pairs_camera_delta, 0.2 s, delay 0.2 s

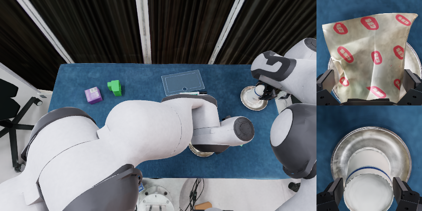R 491 -69 865, 0 37 93, 0 93 -37, 61. L 218 151 818, -7 26 96, 48 85 -20, 85. Camera 861, 0 -37 -93

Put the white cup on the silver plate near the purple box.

R: position x=-1 y=+2 z=+2 grip=-2 | L: position x=-1 y=+5 z=+14 rotation rx=+0.0 ry=-0.1 rz=+0.1
